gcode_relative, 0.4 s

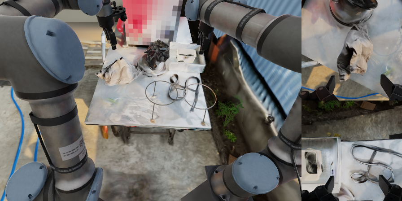R 637 -317 228, 0 0 -100, -99 12 0, 88. L 655 162 247, 5 -3 -100, -92 -40 -3, 87. Camera -118 6 753, 61 -5 -79, -5 -100 3

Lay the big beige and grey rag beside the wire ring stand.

T2 G91 G1 X10.9 Y-9.6 Z-6.9 A0.7 B0.7 C-2.4 S87.5
